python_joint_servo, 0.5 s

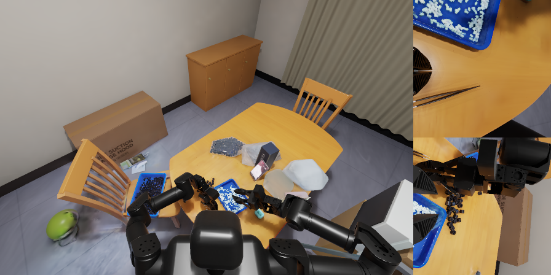R joints -47 -98 64 -147 -71 11 8, 343 -129 174, 46 76 -47, 86 -52 0, 26. L joints -54 34 -69 -105 1 17 -84, 316 -17 17, -41 -40 -82, -69 72 0, 2. Camera -62 22 1109, 67 1 -75, 0 -100 -1
right.servo_j([-0.819, -1.719, 1.119, -2.567, -1.248, 0.195, 0.137])
right.gripper.move(0.026)
left.servo_j([-0.945, 0.588, -1.203, -1.834, 0.026, 0.300, -1.461])
left.gripper.move(0.002)

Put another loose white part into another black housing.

right.gripper.move(0.027)
left.servo_j([-0.770, 0.901, -0.965, -2.135, 0.212, 0.589, -1.220])
left.gripper.move(0.000)
